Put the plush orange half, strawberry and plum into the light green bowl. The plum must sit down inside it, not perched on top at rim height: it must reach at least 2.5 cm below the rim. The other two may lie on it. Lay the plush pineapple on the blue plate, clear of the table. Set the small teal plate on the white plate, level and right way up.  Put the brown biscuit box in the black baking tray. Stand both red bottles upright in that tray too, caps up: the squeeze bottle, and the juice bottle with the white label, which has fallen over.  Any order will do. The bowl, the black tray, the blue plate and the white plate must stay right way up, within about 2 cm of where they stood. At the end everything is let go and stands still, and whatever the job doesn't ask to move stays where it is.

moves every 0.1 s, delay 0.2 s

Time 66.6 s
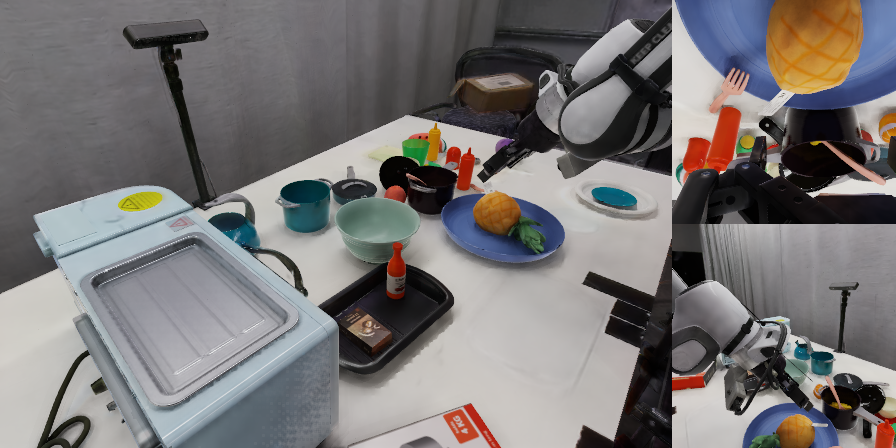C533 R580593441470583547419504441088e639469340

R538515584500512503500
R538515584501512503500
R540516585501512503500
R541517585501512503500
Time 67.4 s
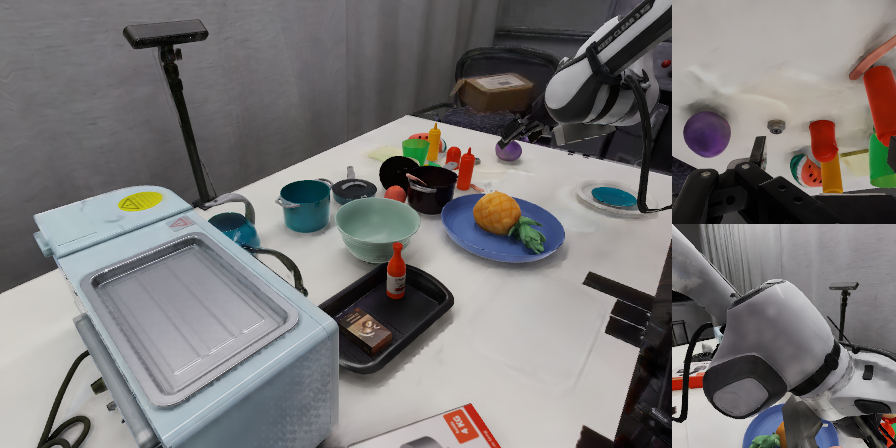C533 R610595487481581555406501465088e644483362

R540524582504511502500
R537525580505510502500
R529527570505509502500
R522529562505508502500
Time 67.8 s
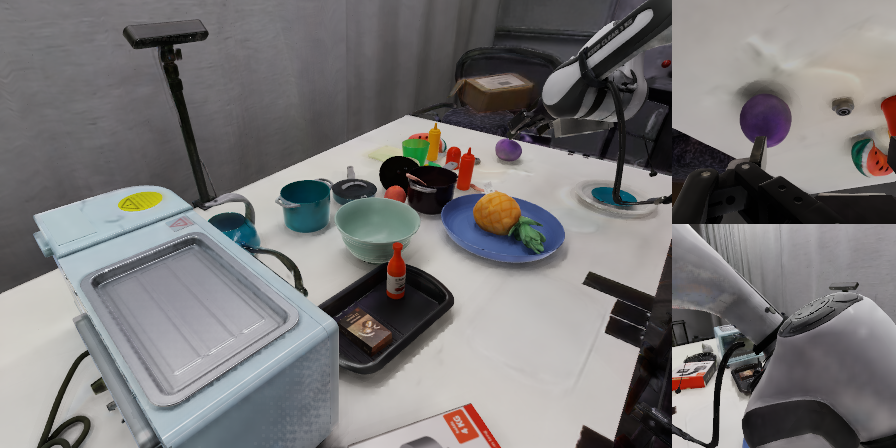C533 R622597505485580558403501475088e646493370

R511529548504506502500
R504528537503504501500
R499522526502502501500
R498516518
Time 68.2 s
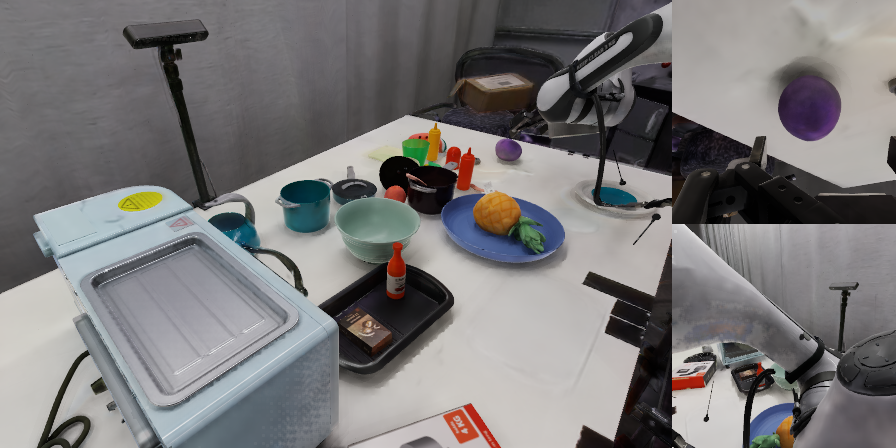C533 R629602519489578562402500482088e647505378

R498511513
R499509510
R500509508
R500510507
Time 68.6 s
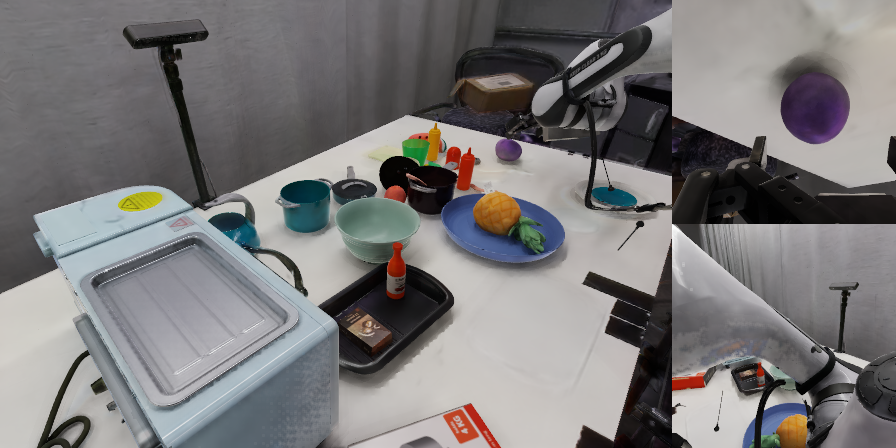C533 R629605522489577563401499483088e646510380

R500510506
R500508505
R500504503
R500500502
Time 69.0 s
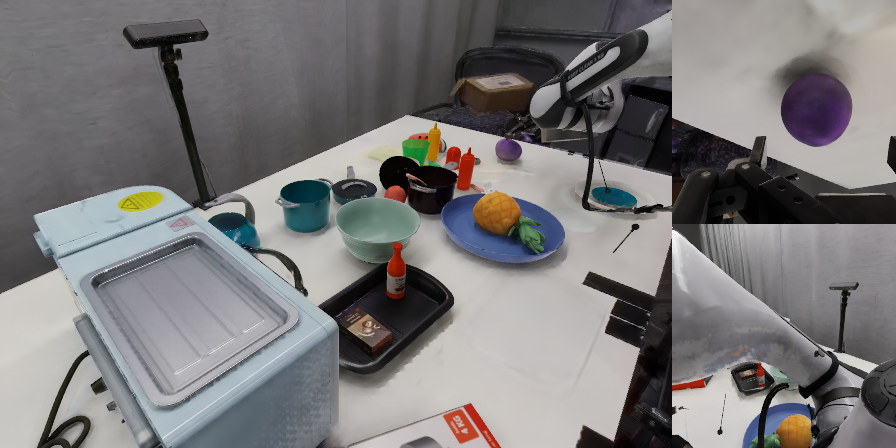C533 R629607523489577563401499483088e646512381

R501498501
R501497500
R501498499
R501499498
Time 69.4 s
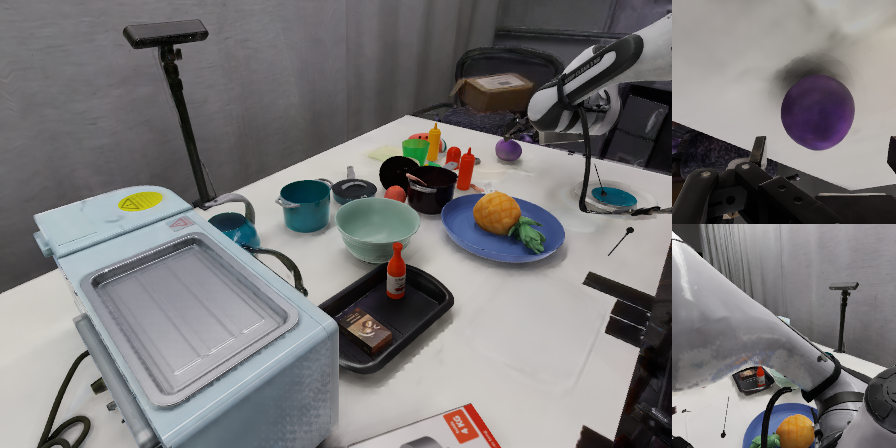C533 R629607525489577563401500483088e646514382

R500500498
R500500498
R500500498
R500500498
R500500498
R500500498
R500500498
R500500498
R500500498
R500500498
R500499498
R500499498
R500498498
R500498499
R500498499
R500498499
hold
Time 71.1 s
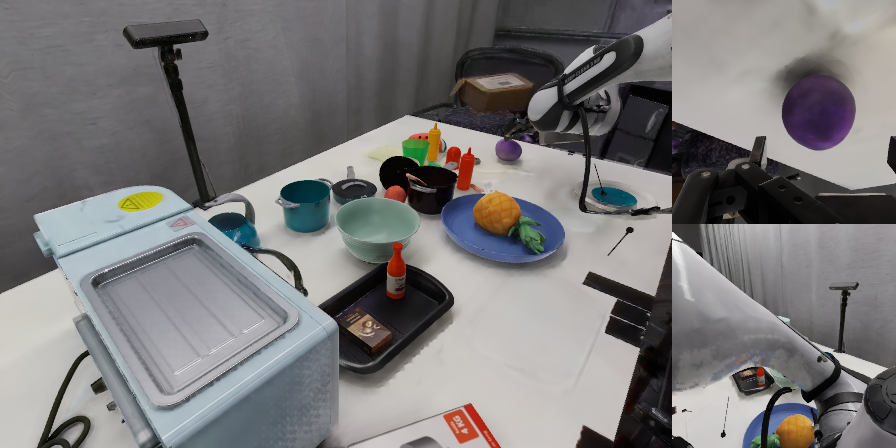C533 R629608524489577563401499484088e646514382

hold
hold
hold
hold
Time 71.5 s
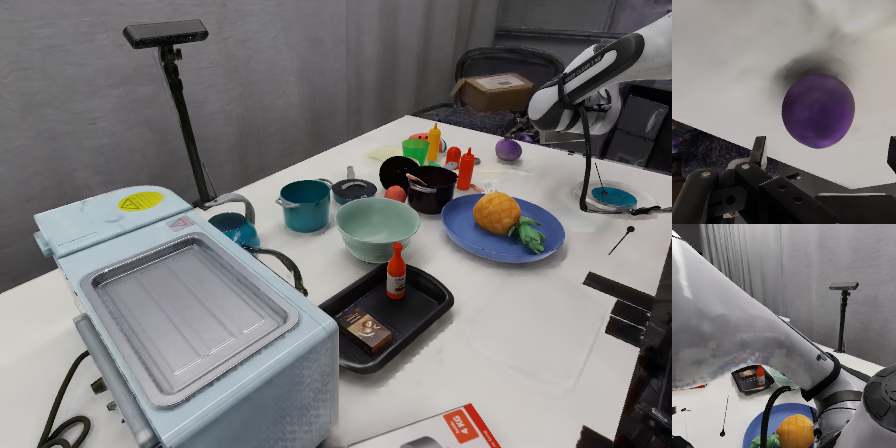C533 R629607524489577563401499484088e646513381

hold
R500503502500496500500
R501506504500492500500
R500513509500489500500
R502521515500487500500
R501527522500490500500
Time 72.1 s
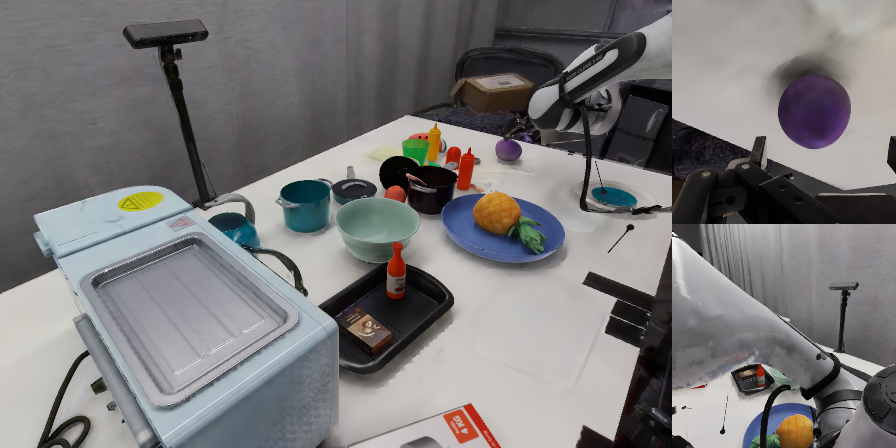C533 R628607524487577563402500479088e647514382

R500529529501493501500
R499528530501496501500
R498525529501498501500
R499520526
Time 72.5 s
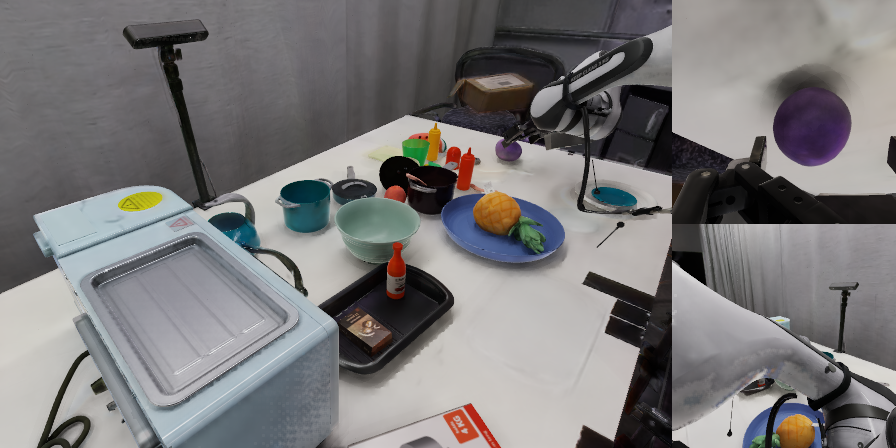C533 R628613526481578560405500469088e652519384

R500515523
R501510519
R501507516
R502505513
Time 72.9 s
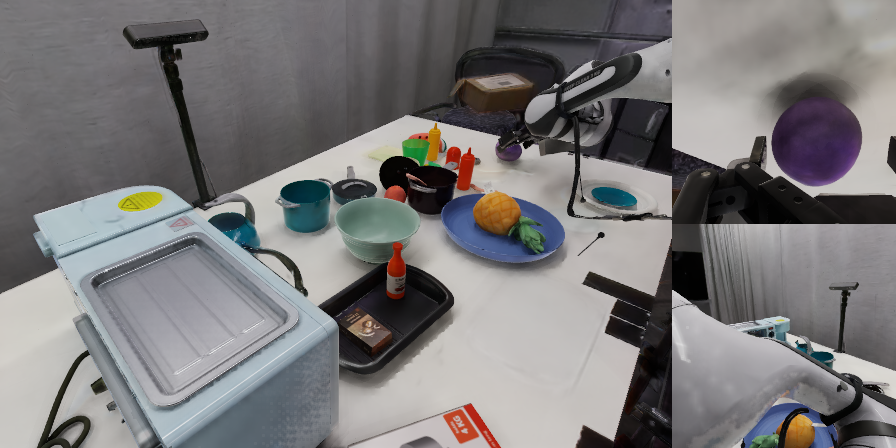C533 R627618530480577560405500468088e651527386

R503505511
R503505510501499500460
R503505509501499500460
R504503510501500500460
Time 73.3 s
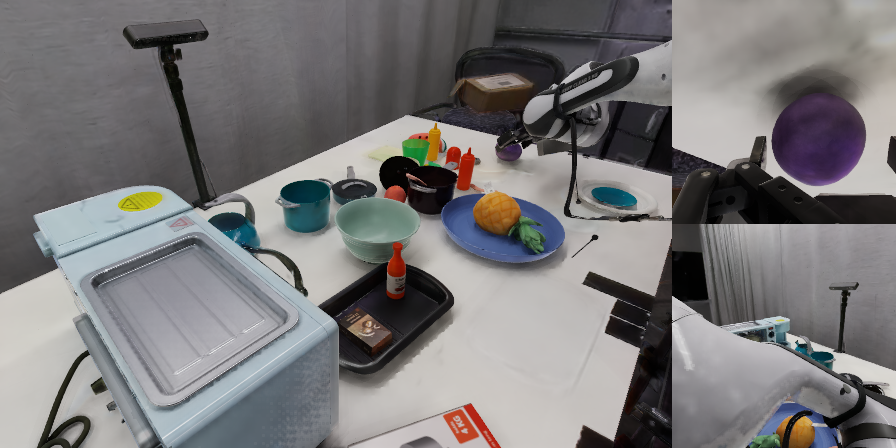C533 R626618531480577560405500468086e651530386

R505497511502501500460
R505491511502501501460
R504490507501501501460
R502491505501501501460
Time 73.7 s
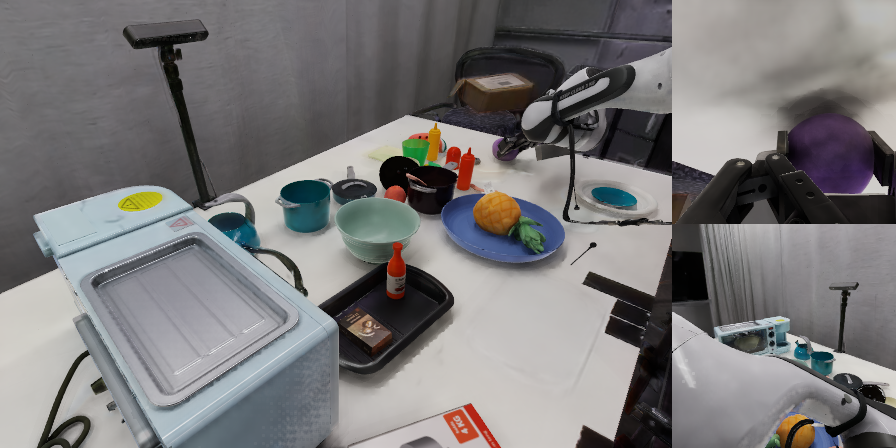C533 R626621532479577560406500467058e651534386

R500493502501501500460
R498496500
R497499498
R498500498
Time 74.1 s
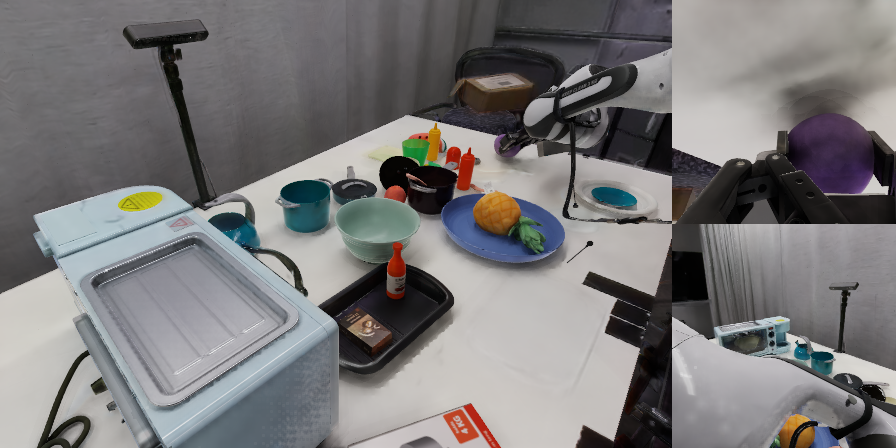C533 R628619534479577561405500468058e651535386

R498500498
R499500498
hold
hold
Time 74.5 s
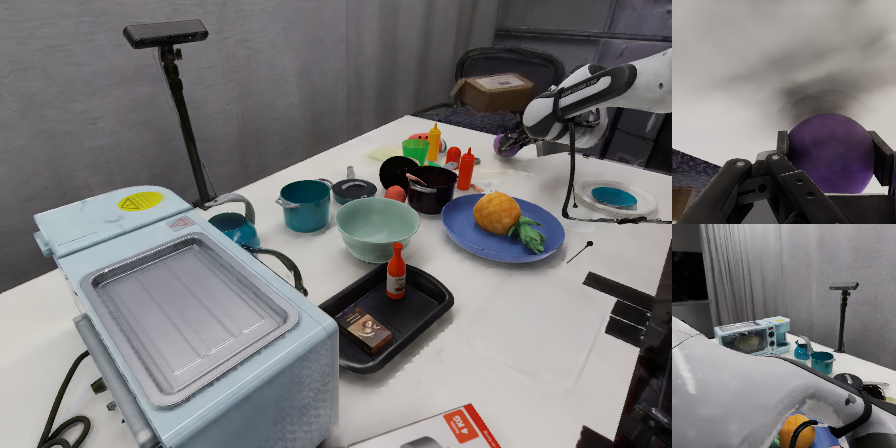C533 R627619534479577561405500468058e651535386

R502500498
R502500498
R502499499
R501499499
R500498499
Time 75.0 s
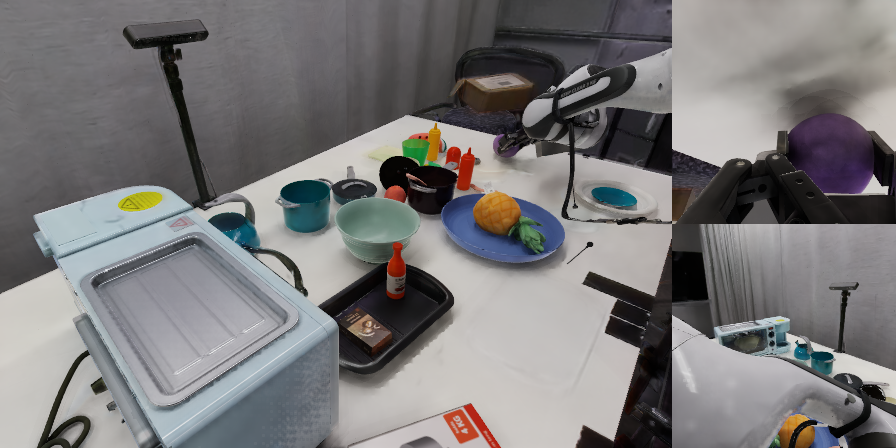C533 R627619533479577561405500468058e651535386

R500498499
R500498499
R500498499
hold
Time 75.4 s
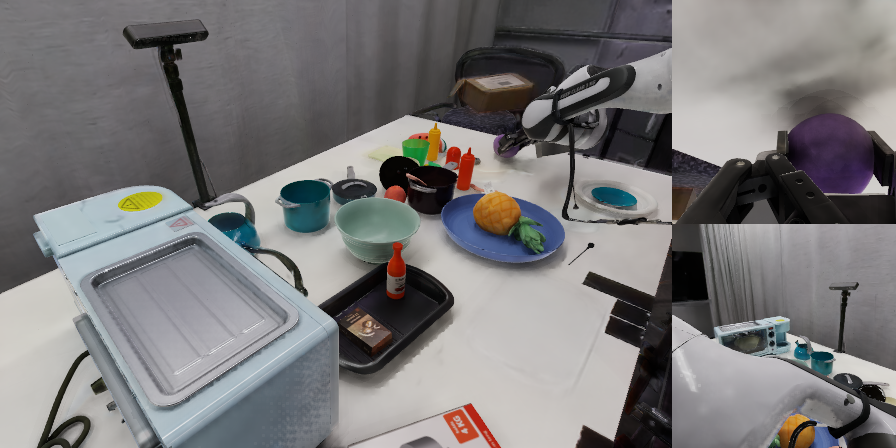C533 R627619533480576561405500468058e651535386

hold
hold
hold
hold
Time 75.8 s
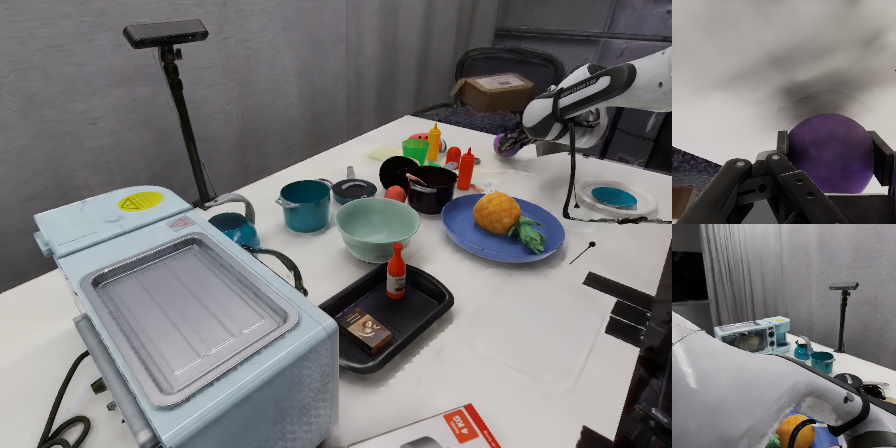C533 R627619533480577561405501468058e651533386

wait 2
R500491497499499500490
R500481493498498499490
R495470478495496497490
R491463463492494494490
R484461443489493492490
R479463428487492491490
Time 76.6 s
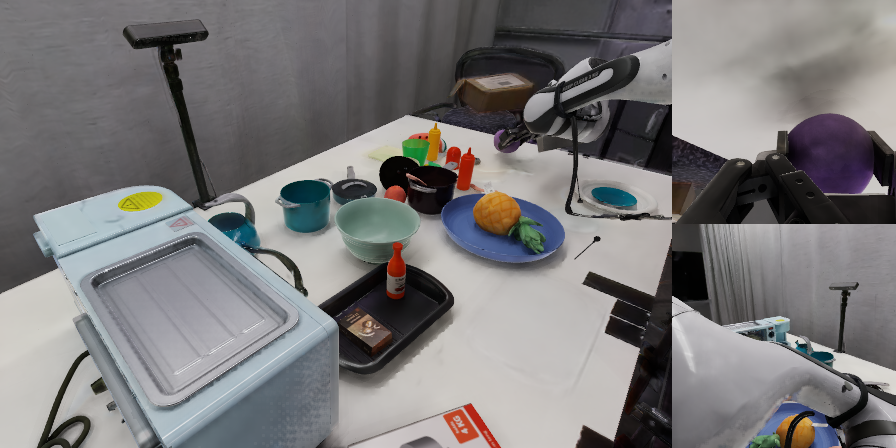C533 R626614532480577560406502467058e651528385

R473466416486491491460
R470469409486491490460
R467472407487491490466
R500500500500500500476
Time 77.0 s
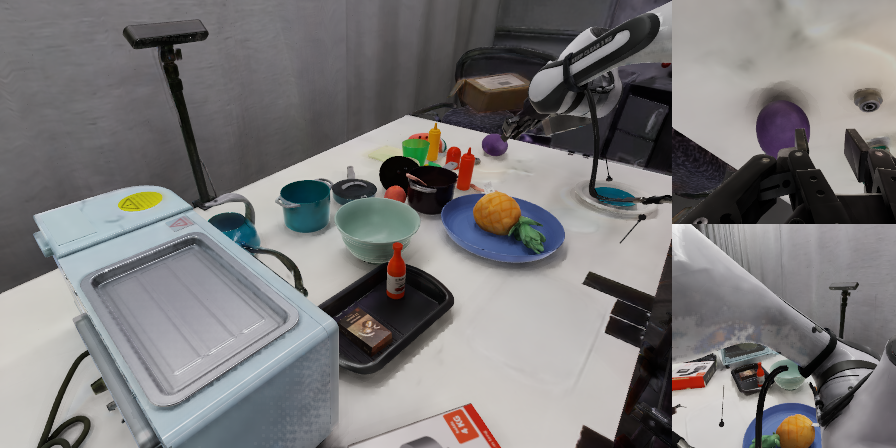C533 R618603517481584552409505459028e649508379

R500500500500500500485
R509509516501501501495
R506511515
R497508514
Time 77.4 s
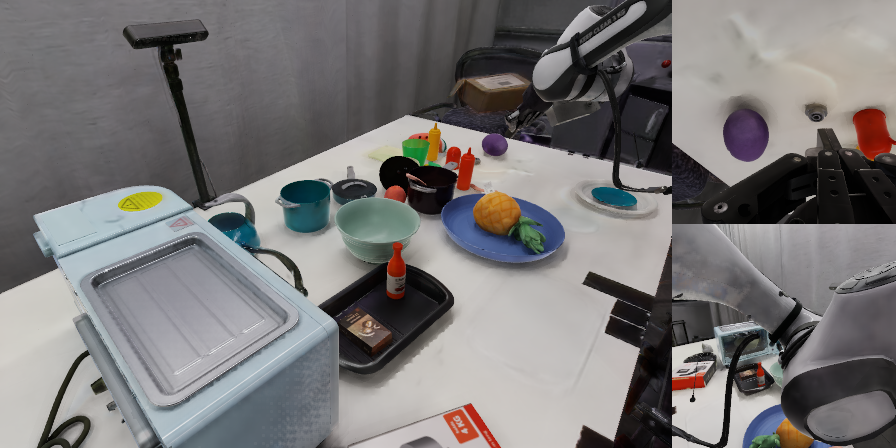C533 R614597505484587547410507456000e646495372

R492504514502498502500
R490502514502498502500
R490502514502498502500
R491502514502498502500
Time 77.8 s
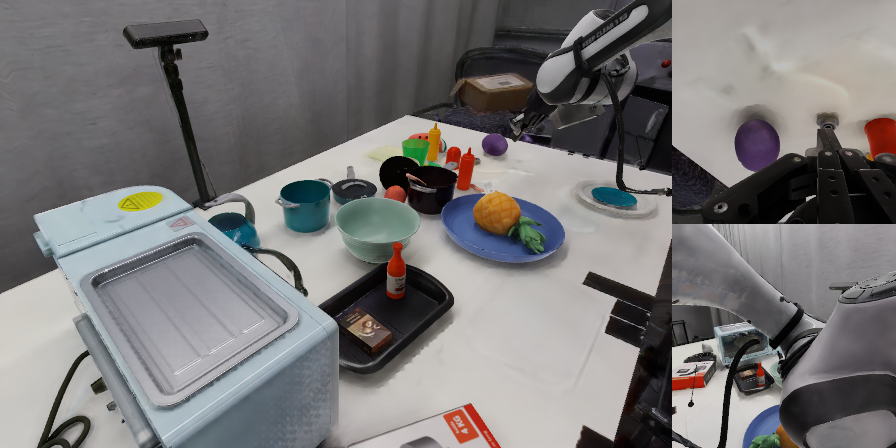C533 R617599505484587546410507457000e647496373

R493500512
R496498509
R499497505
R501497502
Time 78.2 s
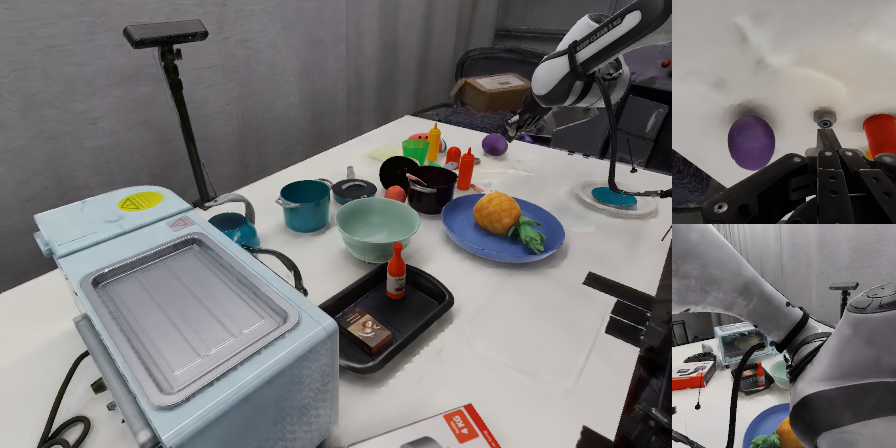C533 R614600507483587547410506456000e647498374

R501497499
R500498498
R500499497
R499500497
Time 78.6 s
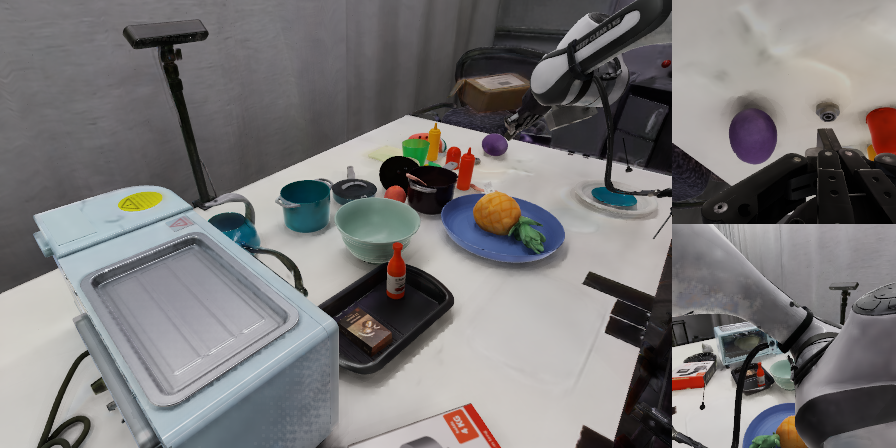C533 R614600509482586548411506456000e647499375

R500500497
R500500497
R501500497
R502497501502502501540
R504494505505503502540
R509503521511506506540
R515514534516509509540
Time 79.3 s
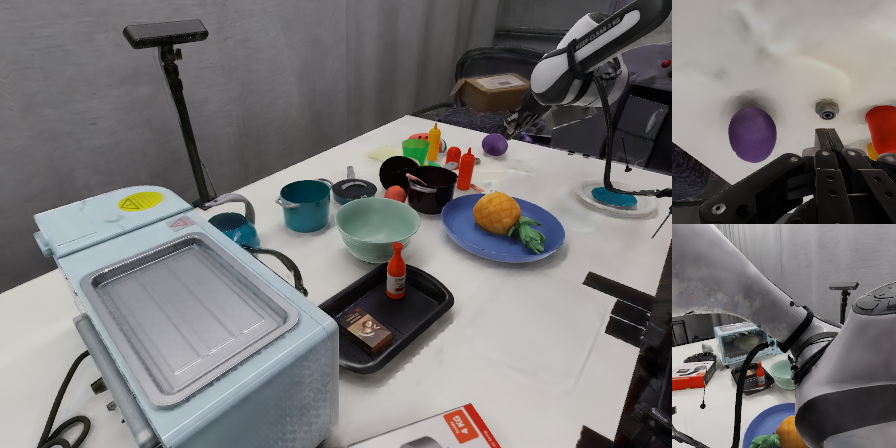C533 R614599510482585549410506456008e647500375

R521526544523511513540
R525533551527512515540
R520533550525511514540
R515529548522509512540
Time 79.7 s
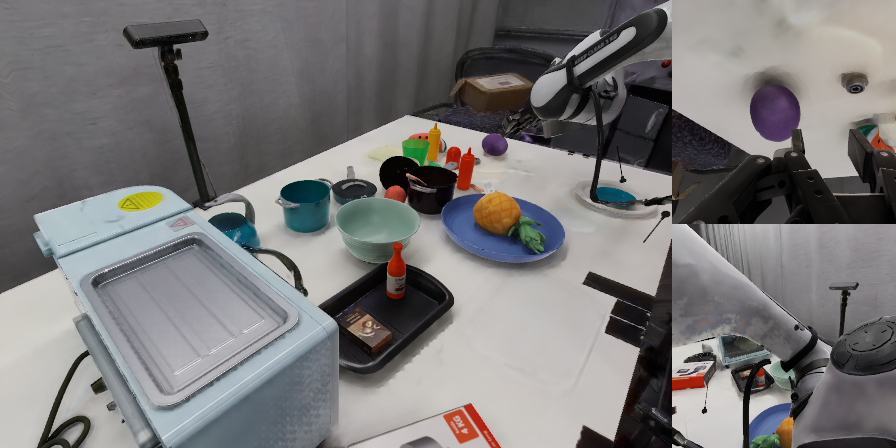C533 R618600518479574564406504465043e650506378

R505520541515506508532
R497511535510503505524
R494503526507501502515
R493497519505500501506
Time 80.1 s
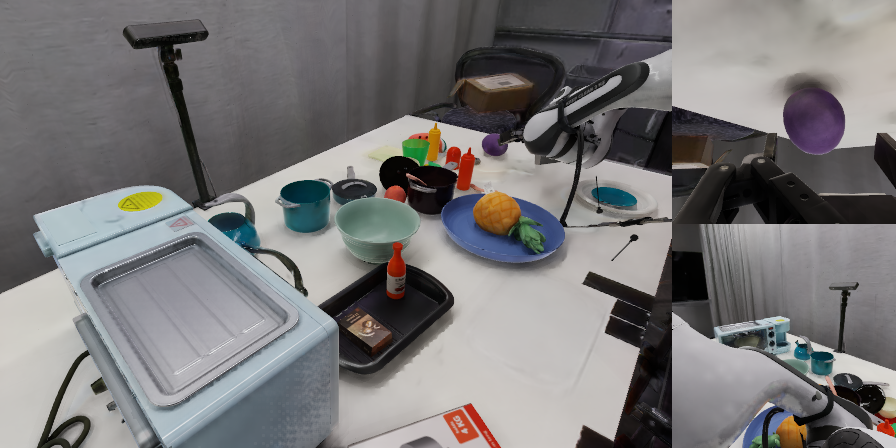C533 R624610527479559578403499475078e655524385

R492496513504499500500
R492498508503498499500
R492499506502498499500
R492501505
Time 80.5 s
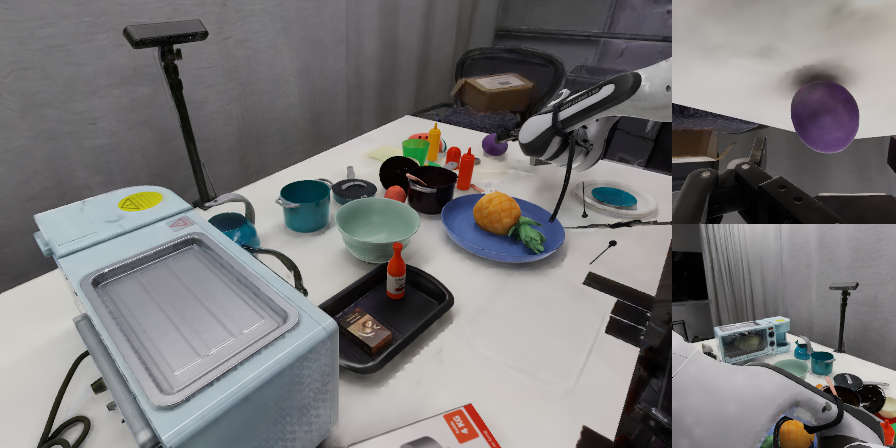C533 R624610532479556581403498476088e654530386

R493501504
R495502503
R497501501
hold
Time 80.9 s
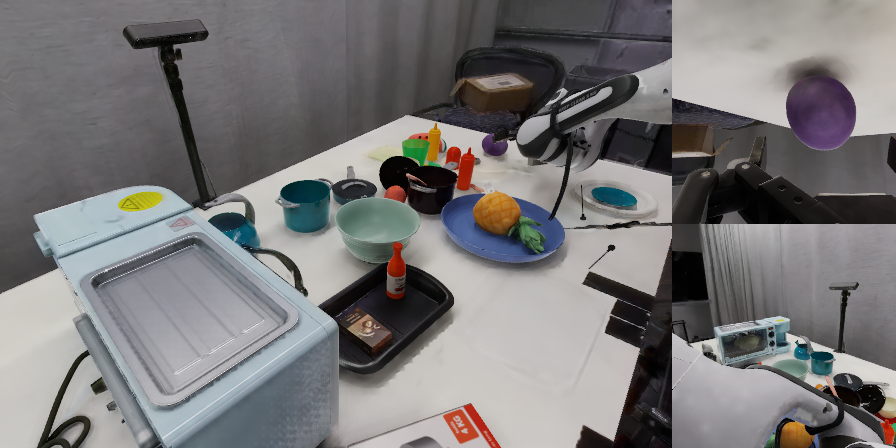C533 R623610533479554581403500475088e654532386

hold
hold
hold
hold
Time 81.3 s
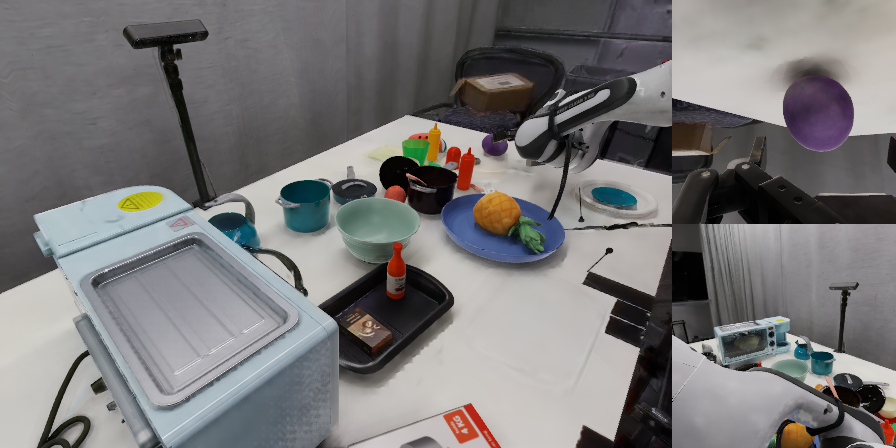C533 R622610533478554581403500474088e654533386

hold
R500505504
R498509509498499499500
R497513514
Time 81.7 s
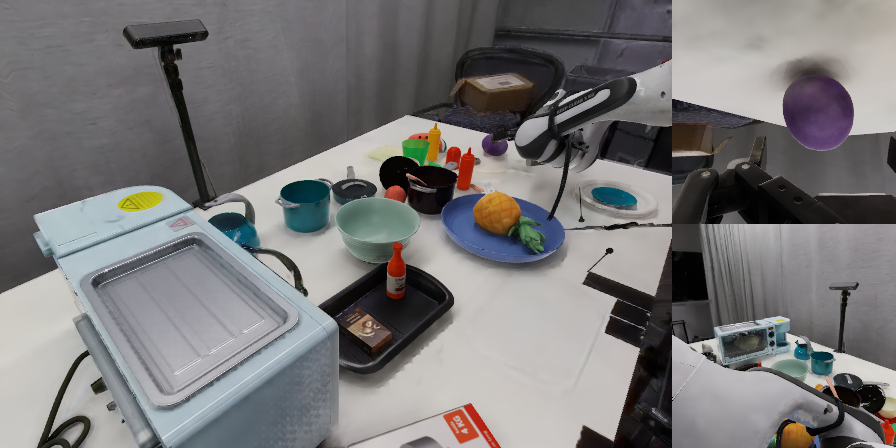C533 R622610533478554581403499475088e653533386

R497515518
R497512515
R497512516501500499500
R498511515
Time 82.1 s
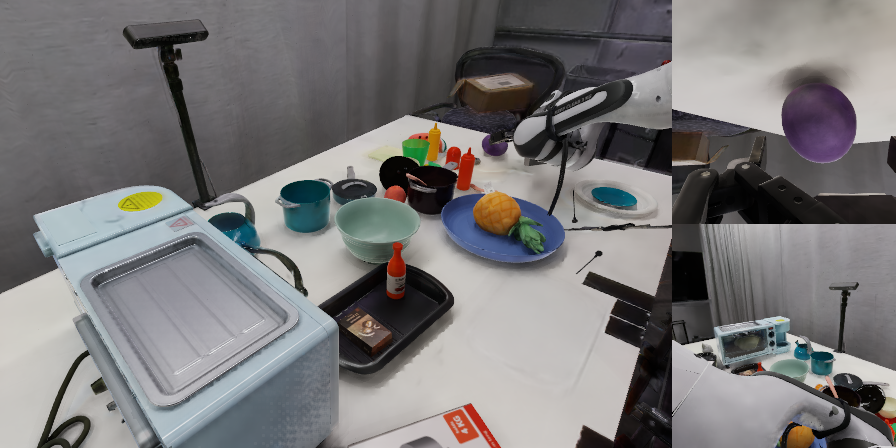C533 R621613536477557579404499473088e652537387

R499507514
R499506513501500499500
R499506512
R500506511
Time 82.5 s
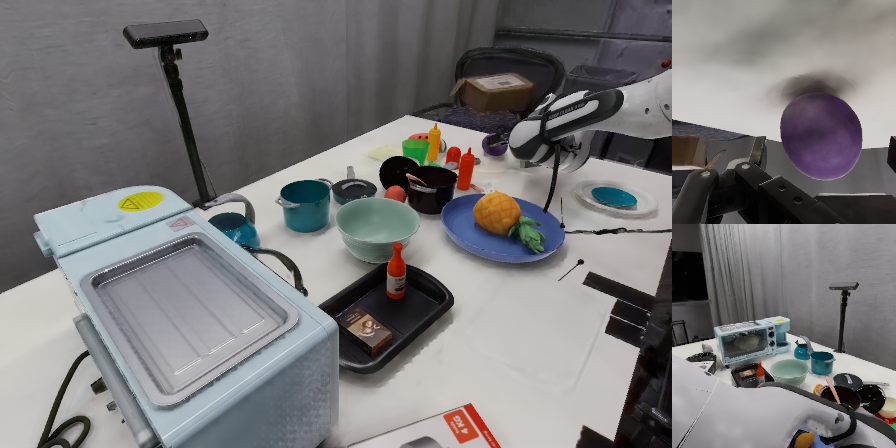C533 R620616539477557579404499473088e650544387

R500505510501500499500
R500506510
R500505509
R500504508
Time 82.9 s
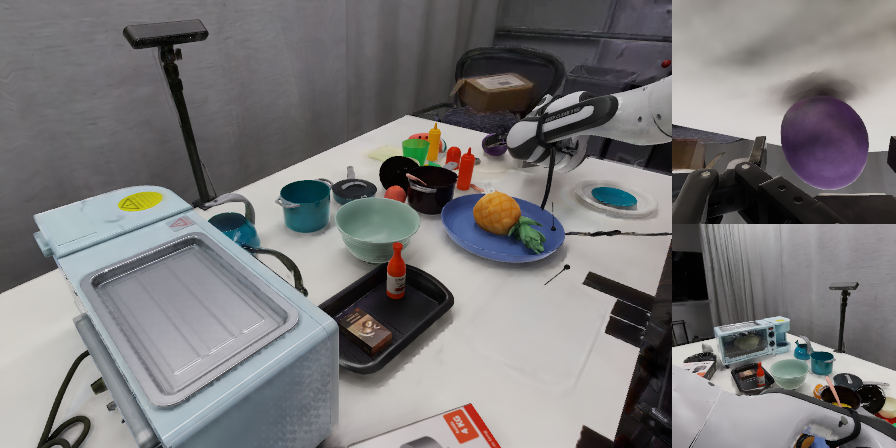C533 R620618541477558578404499473088e648550386

R500503506
R501502504
R501501503
R502501502
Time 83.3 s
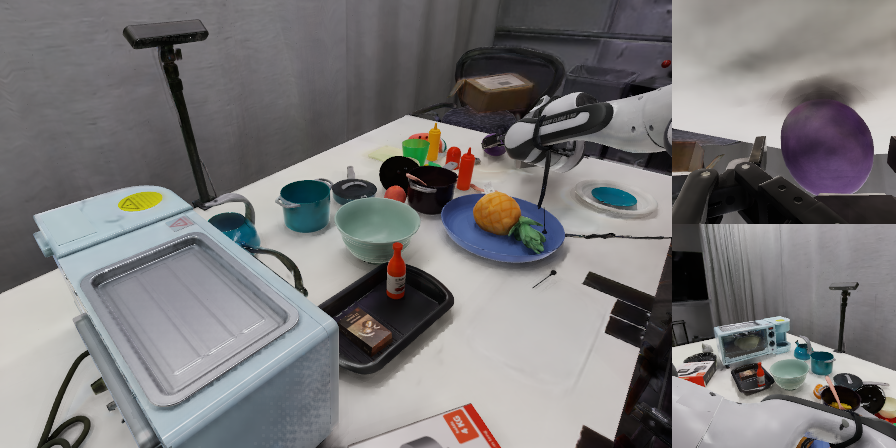C533 R619619543477558578404499473088e646557385

R502500502
hold
hold
hold
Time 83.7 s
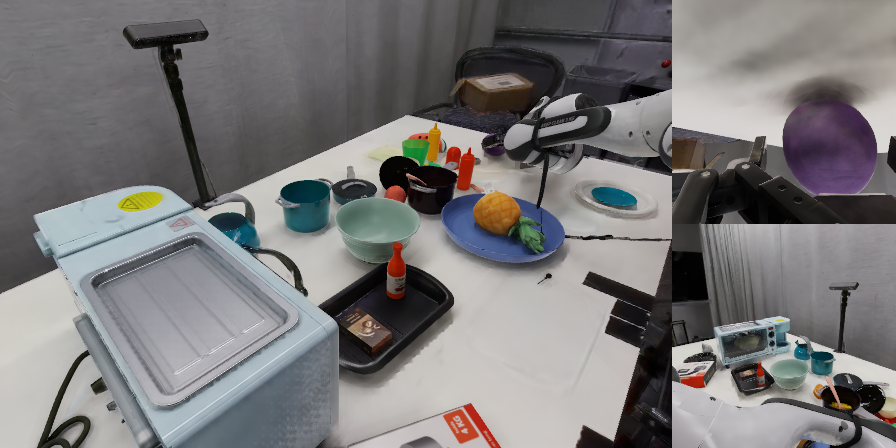C533 R620619543478557579404499473088e645559384

hold
hold
hold
hold
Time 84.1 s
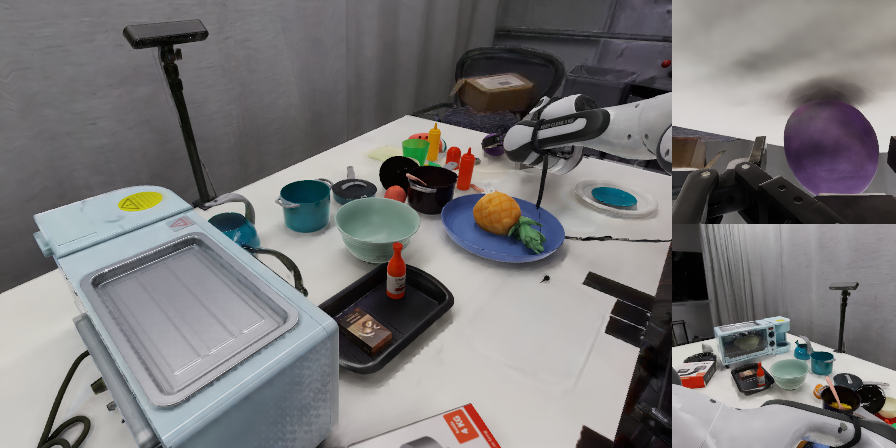C533 R620619543478557579404500473088e644561384

R500500500499499500467
R500500500499499500467
R500500500499500500471
R500500500500500500481
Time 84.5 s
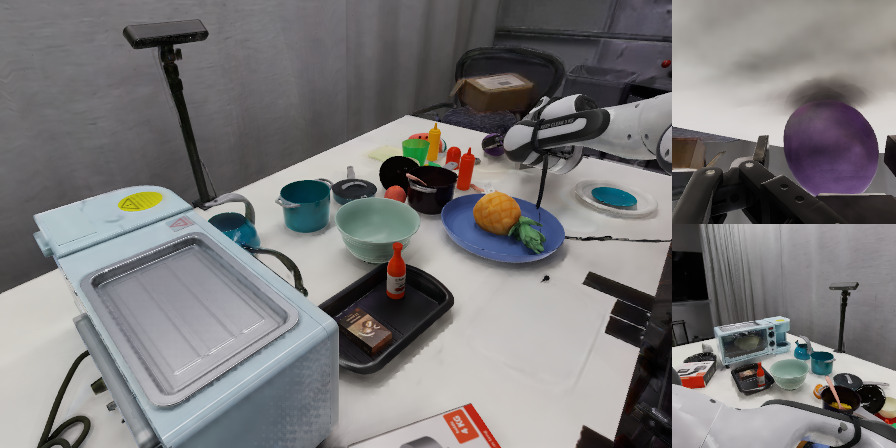C533 R620619543478557579404500473080e644561384

R500500500500500500490
hold
hold
hold
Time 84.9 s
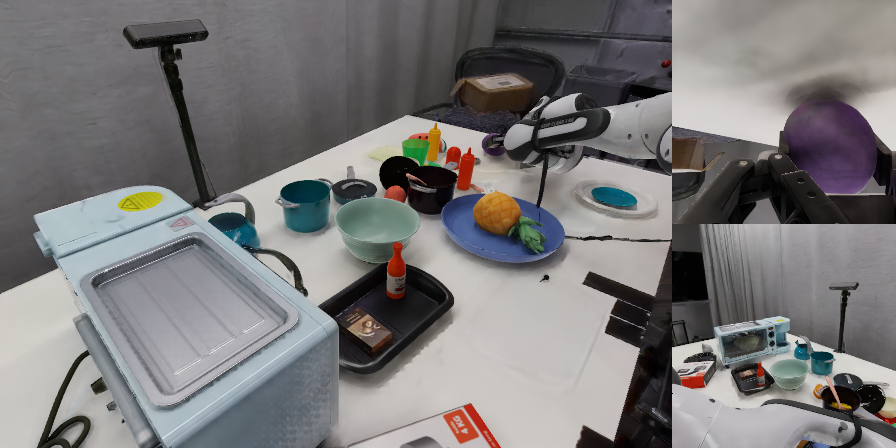C533 R620619543478558579404500473056e644560384

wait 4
R500500498
R501500497
R502500493
R503499490
R504498486
R505497483
R504497483
R503497483
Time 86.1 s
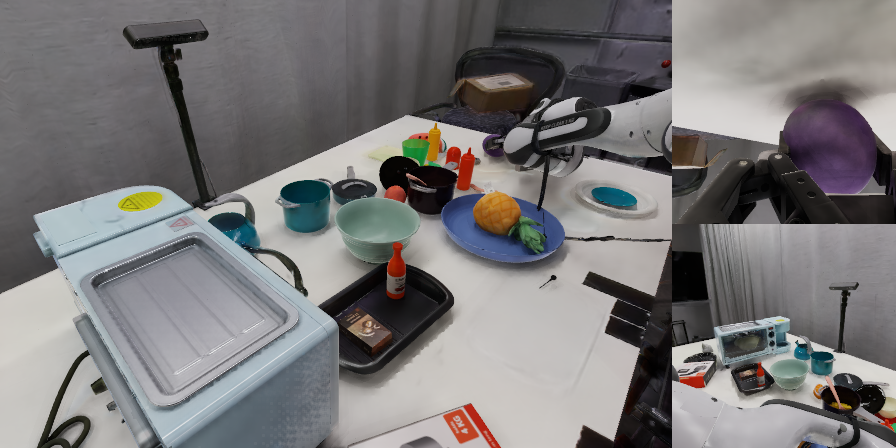C533 R620620542478556580404501473056e646557385

R502497482
R501498481
R501498481
R500497481
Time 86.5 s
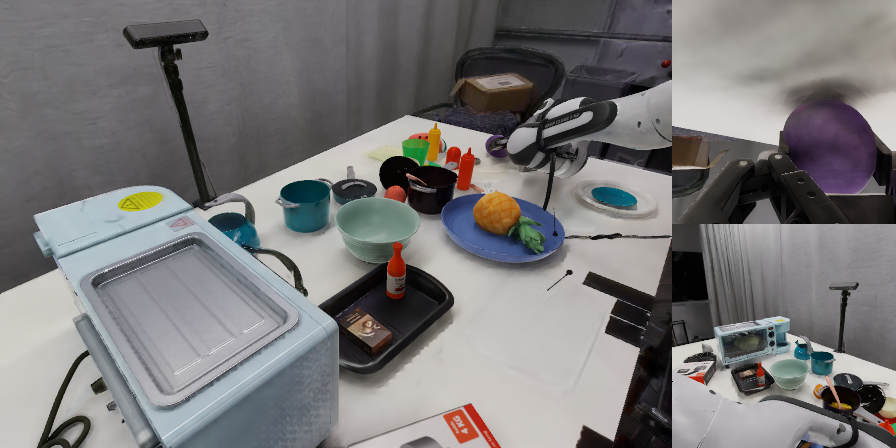C533 R622619540479557580404501474056e649550386

R500497483
R499496485
R498496487
R498496489
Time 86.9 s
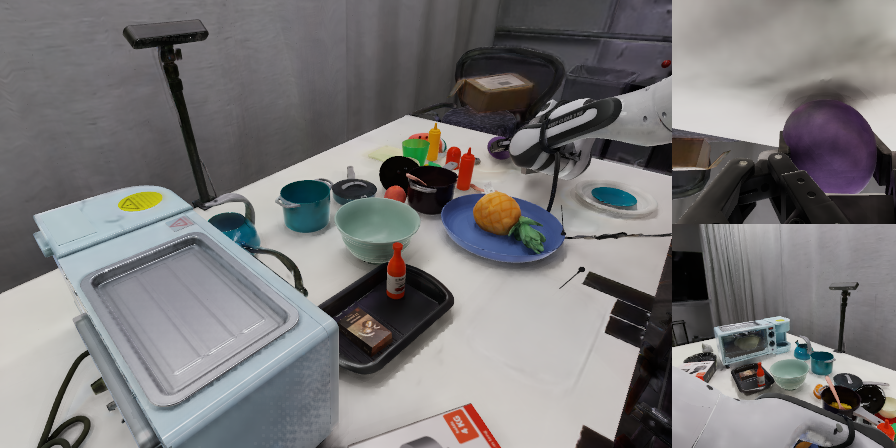C533 R623620538479557579404501474056e650546387

R497496490
R498496491
R497499490
R495506489498498501500
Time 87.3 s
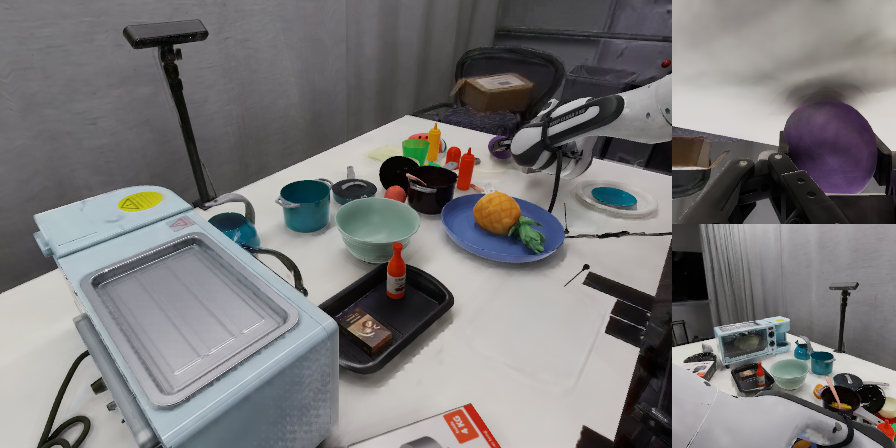C533 R623618537479557580403501474056e651544387

R494512488497498500500
R494515490497499500500
R496513493
R498508497
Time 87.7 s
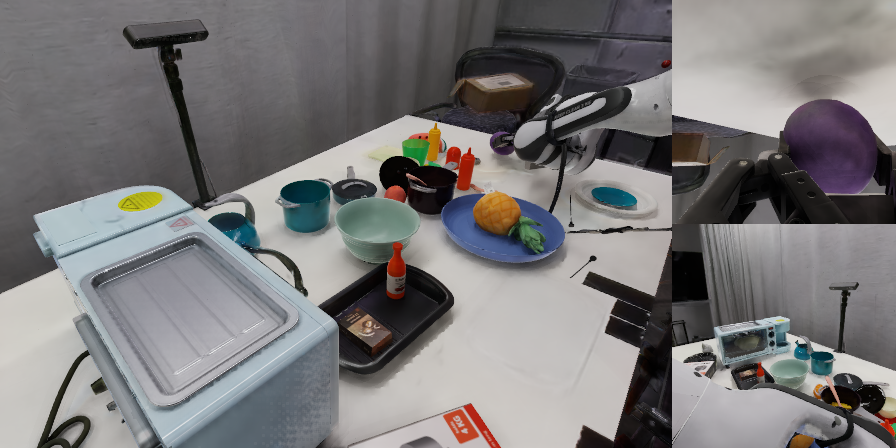C533 R623616536478557579404500473056e653540387

R500503501
R501499503
R501499503
R501499503
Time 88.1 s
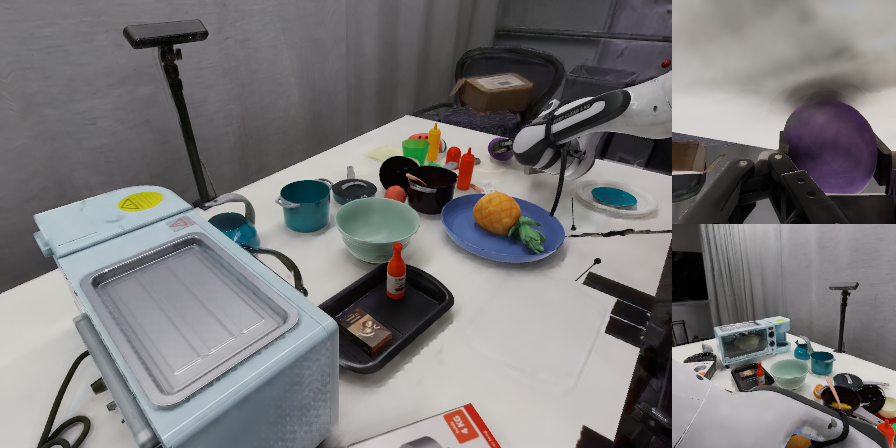C533 R622619534477558578404499472056e653540387

R501499503
R500499503
R499499503
R498499502
R498500502
hold
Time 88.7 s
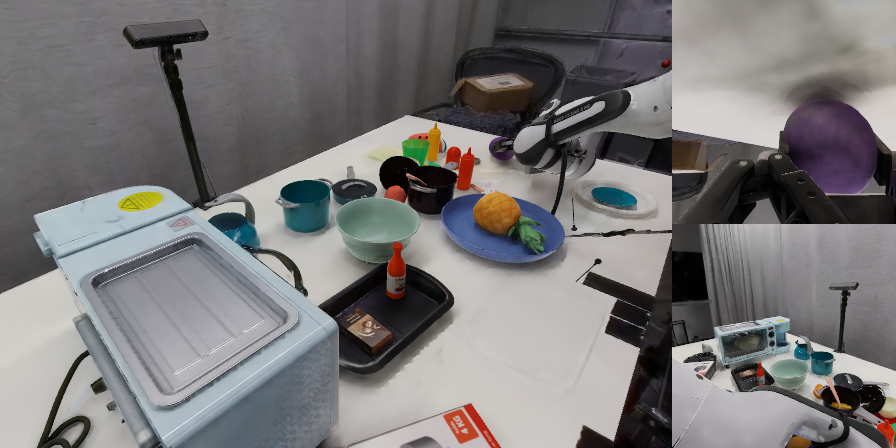C533 R622619534478558578404500473056e653540387

hold
R501502501
R501503500
R501503500
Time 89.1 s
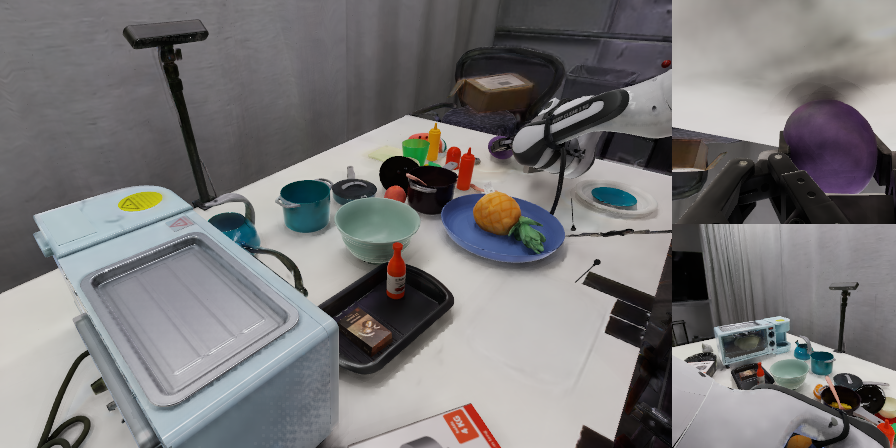C533 R622618535478558579404500473056e652540387

R500503500
R500502500500500500515
R500502500500500500515
R500501501500500500511
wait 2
